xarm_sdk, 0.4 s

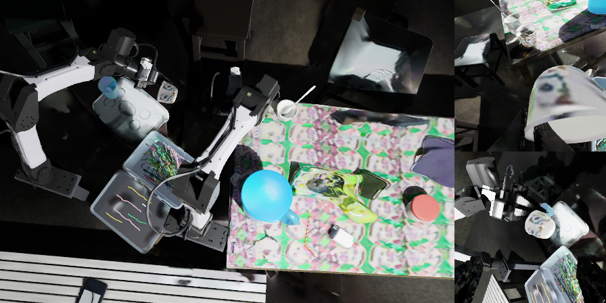R 341 -191 823, 24 87 -44, 44 -50 -75, 89. L 392 -36 709, 10 -87 -48, -97 2 -24, 9. Camera -81 -404 1782, 28 10 -95, 32 -95 0
right.set_servo_cartesian([340.8, -191.2, 822.9, -120.3, -29.8, 0.7])
right.set_gripper_position(809)
left.set_servo_cartesian([392.2, -35.9, 708.8, -153.3, -57.4, -114.1])
left.set_gripper_position(79)

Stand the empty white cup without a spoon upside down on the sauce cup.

right.set_servo_cartesian([340.9, -191.3, 822.8, -120.2, -29.8, 0.7])
right.set_gripper_position(811)
left.set_servo_cartesian([395.6, -103.1, 798.7, -90.2, -58.0, -184.7])
left.set_gripper_position(0)
